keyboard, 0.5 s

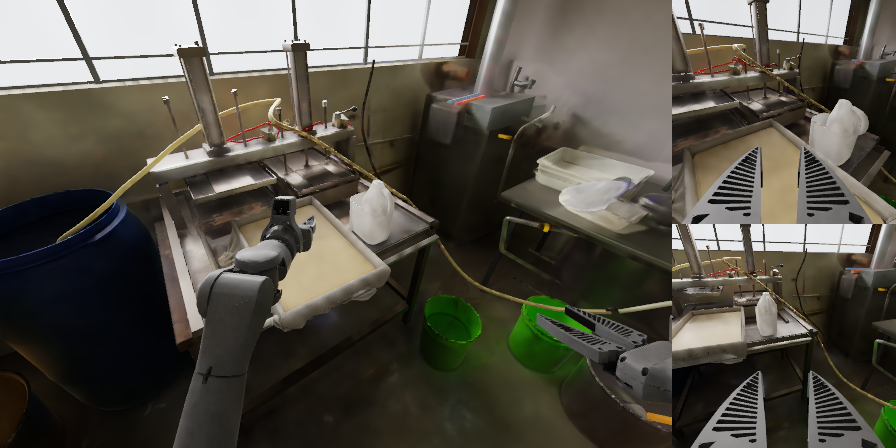R 420 444 308, -24 43 87, 97 0 26, 58. L -95 429 610, 8 34 94, 100 0 -8, 49. Base. Camera 712, 0 59 81, 100 0 0

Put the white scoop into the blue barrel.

R> z2 B 19 -17 -2.6
